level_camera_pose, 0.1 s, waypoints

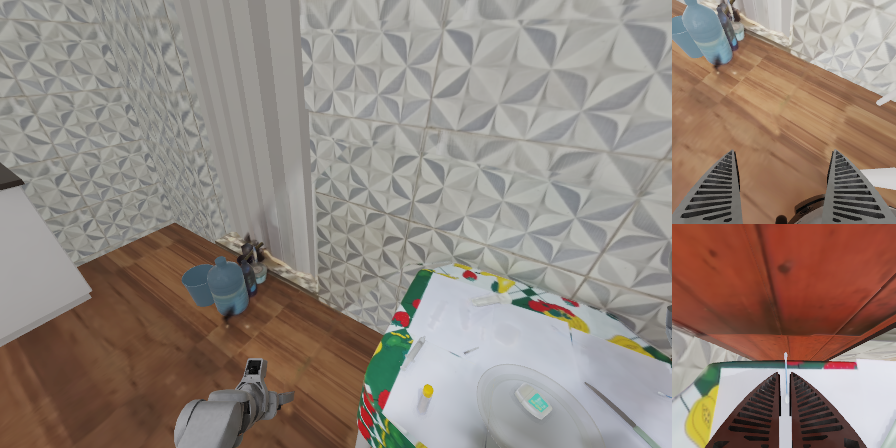R 789 637 313, 37 92 -15, -51 6 -86, 12. L -194 844 396, 2 86 51, 100 -2 -1, 119. Base. Camera 692, 0 54 84, 100 0 0
R697659328537592485449506414012 L452711349502586551600498499119 B500500500

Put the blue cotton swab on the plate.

R697660328536592485450506414011 B499500499
